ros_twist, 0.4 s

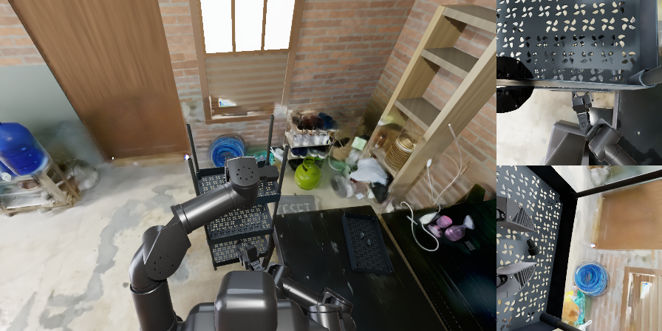R 463 1 715, 82 36 -44, 40 -92 0, 43. L 409 9 1201, 7 1 -100, -98 -17 -7, 4. Camera -91 13 1943, 69 -4 -73, -3 -100 2

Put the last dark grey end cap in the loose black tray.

right_twist: {linear: {x: 0.015, y: 0.007, z: -0.019}, angular: {x: -0.04, y: 0.09, z: 0.00}}
right_gripper: {position: 0.044}
left_twist: {linear: {x: 0.000, y: 0.000, z: 0.000}, angular: {x: 0.00, y: 0.00, z: 0.00}}
left_gripper: {position: 0.000}
